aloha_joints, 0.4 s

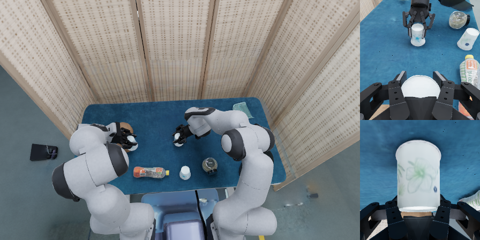R joints -9 36 28 -118 58 141 3, 525 46 68, -9 74 -67, -99 -11 2, 46. L joints 4 4 22 -140 -57 114 94, 450 289 184, 19 -74 -65, -97 -26 2, 46. Camera -111 25 1256, 55 -1 -84, 0 -100 1
[0.063, 0.070, 0.376, -2.440, -1.000, 1.998, 1.648, 0.54, -0.161, 0.624, 0.485, -2.064, 1.011, 2.462, 0.054, 0.54]

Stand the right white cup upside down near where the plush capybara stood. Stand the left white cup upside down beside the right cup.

[-0.063, 0.274, 0.213, -2.331, -1.208, 2.110, 1.707, 0.54, -0.165, 0.663, 0.493, -2.029, 1.038, 2.467, 0.018, 0.54]
